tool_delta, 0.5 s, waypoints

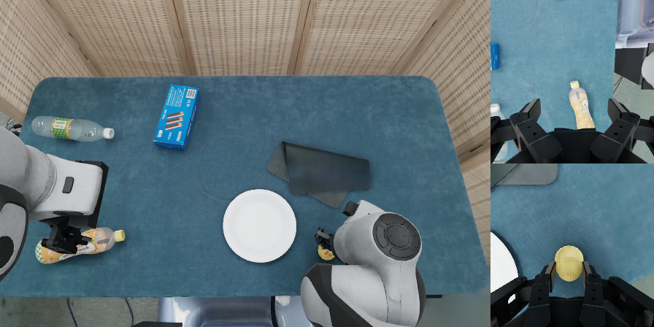R 222 774 63, 0 100 3, 86 2 -51, 32. L -281 547 107, -1 100 -1, -4 -1 -100, 85. Camera 847, 0 94 35, 100 0 0

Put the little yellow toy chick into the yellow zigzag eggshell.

R501499528498497501468
